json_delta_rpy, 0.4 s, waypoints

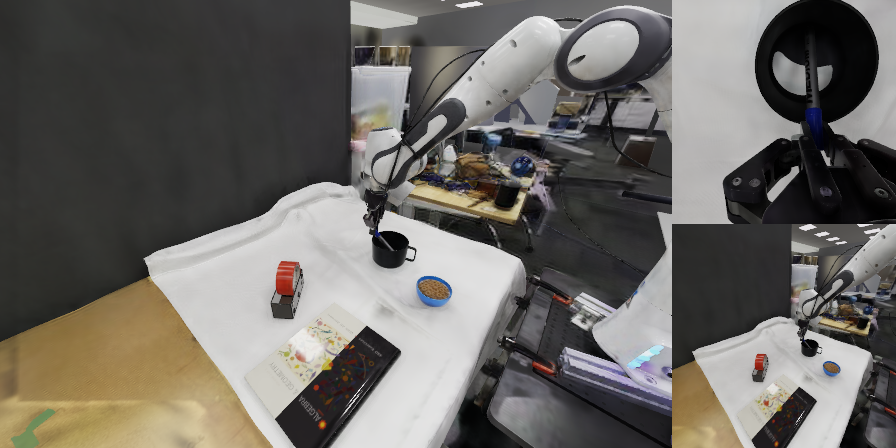R 664 25 108, 0 0 -100, -17 98 0, 18. Camera 228 668 591, 60 -62 -51, -73 -69 -2

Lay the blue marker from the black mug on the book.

{"arm": {"position": {"x": 17.9, "y": 25.7, "z": 98.4}, "rotation": {"roll": -1.8, "pitch": 11.1, "yaw": 0.3}, "grip": 0.00}}
